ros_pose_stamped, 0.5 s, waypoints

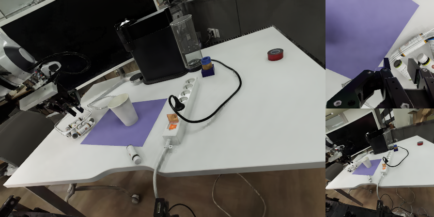R 515 185 110, 19 -1 -98, -33 94 -7, 34. Camera 48 -428 376, 75 39 -53, 20 -90 -38
pose: {position: {x: 0.5154, y: 0.1848, z: 0.1105}, orientation: {x: -0.170, y: 0.981, z: -0.020, w: 0.092}}
gripper: {position: 0.0339}

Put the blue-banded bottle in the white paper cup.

pose: {position: {x: 0.5124, y: 0.2605, z: 0.0901}, orientation: {x: -0.422, y: 0.894, z: 0.136, w: -0.060}}
gripper: {position: 0.0333}
